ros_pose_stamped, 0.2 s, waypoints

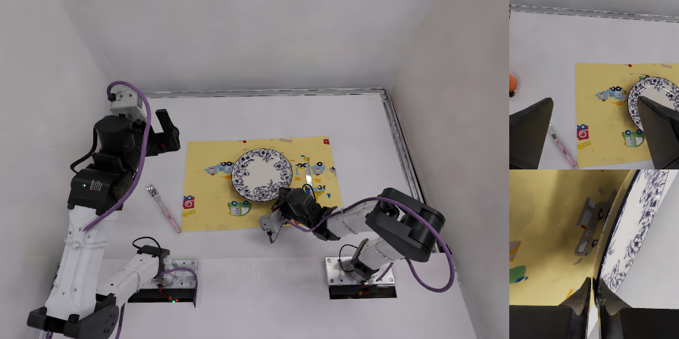R 254 -74 57, 61 54 -58, 42 41 81, 6. L 279 257 375, 93 -7 -37, -1 -99 16, 91. Camera -159 16 960, 49 0 -87, -2 -100 -1
right_pose: {position: {x: 0.2537, y: -0.0736, z: 0.0565}, orientation: {x: 0.353, y: 0.817, z: 0.414, w: 0.192}}
right_gripper: {position: 0.0057}
left_pose: {position: {x: 0.2787, y: 0.2574, z: 0.3753}, orientation: {x: 0.825, y: 0.040, z: 0.559, w: 0.067}}
left_gripper: {position: 0.0910}

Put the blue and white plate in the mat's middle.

right_pose: {position: {x: 0.2498, y: -0.0688, z: 0.0298}, orientation: {x: 0.357, y: 0.812, z: 0.421, w: 0.188}}
right_gripper: {position: 0.0000}
left_pose: {position: {x: 0.2787, y: 0.2574, z: 0.3753}, orientation: {x: 0.825, y: 0.040, z: 0.560, w: 0.067}}
